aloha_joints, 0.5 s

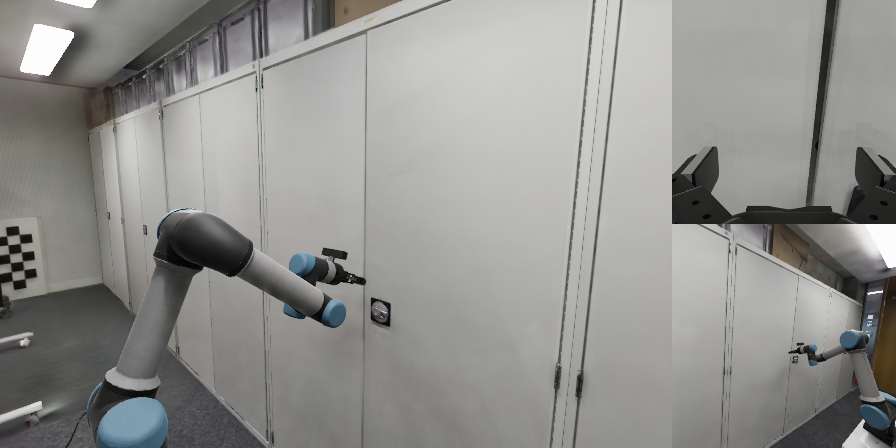R joints -183 -66 103 -194 -82 -3, 759 129 343, 92 9 -39, 9 -100 0, 85. Camera -153 -727 728, 69 71 -14, 72 -69 0
[-3.194, -1.149, 1.796, -3.384, -1.435, -0.057, 1.00]

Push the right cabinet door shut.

[-3.187, -1.103, 1.732, -3.381, -1.450, -0.046, 1.00]
